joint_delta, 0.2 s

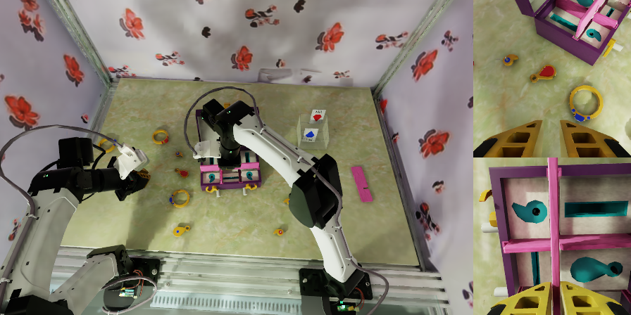R joints 45 130 122 -76 -5 -52, 319 30 97, -1 13 -99, 99 13 1, 4. L joints 11 60 45 -51 38 54, 240 252 149, 45 -53 -72, -76 -66 1, 11. Camera -21 -15 784, 47 2 -88, 6 -100 1

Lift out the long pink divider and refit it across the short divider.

R497515478522500501496 L500500500500500500499
